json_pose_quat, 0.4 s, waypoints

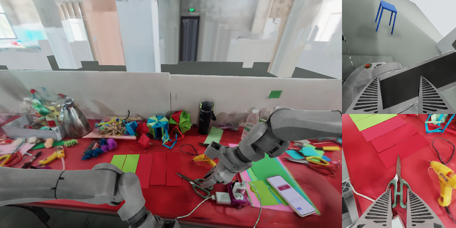R 425 -120 53, 23 35 -91, 84 -54 0, 37. L 110 -6 2, -51 -51 -69, -86 32 39, 100. Base. Camera 42 26 612, 87 0 -49, 0 -100 -1
{"right": {"position": [0.425, -0.120, 0.053], "rotation": [0.103, -0.857, -0.467, -0.190], "gripper": 0.037}, "left": {"position": [0.110, -0.006, 0.002], "rotation": [0.388, 0.582, -0.713, 0.042], "gripper": 0.100}, "base": [0.000, 0.000, 0.000]}

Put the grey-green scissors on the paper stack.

{"right": {"position": [0.425, -0.118, 0.049], "rotation": [0.105, -0.857, -0.467, -0.192], "gripper": 0.039}}
